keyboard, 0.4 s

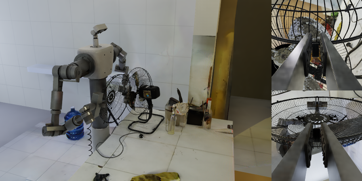R -237 681 1623, 25 23 94, -23 96 -18, 10. L -68 794 2001, 7 -16 -98, -25 95 -18, 10. Camera 998, 0 34 94, 100 0 0

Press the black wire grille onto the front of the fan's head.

R> d26 f13 w64 i2 l6 x10 L> d49 r21 w61 i1 e3 l7 x10
